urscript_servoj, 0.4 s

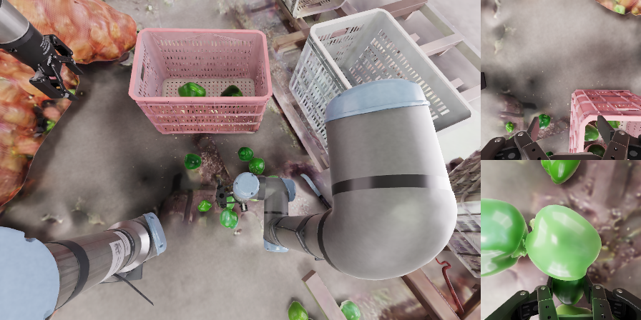R joints -8 -119 -145 -6 89 -15, 183 -56 18, 2 0 -100, 99 12 2, 43. L joints -70 -85 -100 -86 86 -70, 470 400 422, 0 -7 -100, 100 0 0, 84. Camera 70 4 905, 31 -8 -95, -8 -99 6
servoj([-0.1370, -2.0817, -2.5262, -0.1014, 1.5607, -0.2640]) # right
rq_move(129) # right
servoj([-1.2153, -1.4793, -1.7490, -1.5081, 1.5075, -1.2211]) # left
rq_move(10) # left

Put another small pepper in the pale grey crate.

servoj([-0.1393, -2.0690, -2.5290, -0.1186, 1.5626, -0.2661]) # right
rq_move(248) # right
